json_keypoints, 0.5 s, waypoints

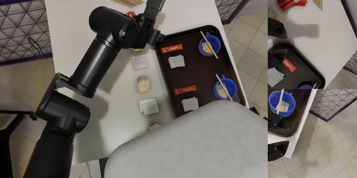R 144 -418 101, 44 -37 -82, -86 -45 -25, 25. L 527 -107 99, 35 -40 -84, -63 -77 10, 26. Camera 163 45 875, 19 -3 -98, -16 -99 0
{"right": {"points": [92.1, -373.6, 199.9, 163.6, -408.0, 107.0, 125.1, -428.4, 95.9]}, "left": {"points": [484.8, -58.7, 199.9, 512.9, -124.8, 101.0, 541.9, -89.2, 96.2]}}

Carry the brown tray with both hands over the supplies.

{"right": {"points": [108.8, -364.0, 119.8, 179.0, -399.3, 26.3, 140.8, -419.1, 15.7]}, "left": {"points": [477.9, -64.5, 121.0, 505.9, -130.4, 22.0, 534.8, -94.9, 17.2]}}
